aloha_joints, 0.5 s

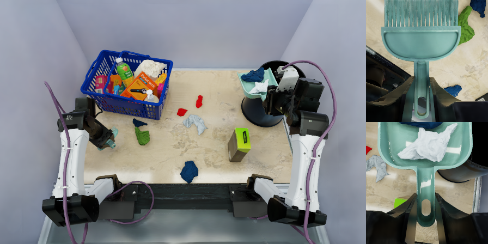R joints -10 59 83 -59 -15 -12, 268 -315 346, 81 11 -57, 16 -99 2, 26. L joints 7 61 65 -79 -1 -44, 173 306 203, 26 6 -96, 76 -63 16, 21. Camera -163 9 978, 48 -1 -88, 0 -100 1
[0.122, 1.060, 1.139, -1.379, -0.025, -0.771, 0.24, -0.179, 1.037, 1.441, -1.021, -0.259, -0.213, 0.29]

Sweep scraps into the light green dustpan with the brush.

[0.065, 1.011, 1.082, -1.252, -0.069, -0.678, 0.00, -0.337, 1.198, 1.507, -0.847, -0.143, -0.124, 0.00]
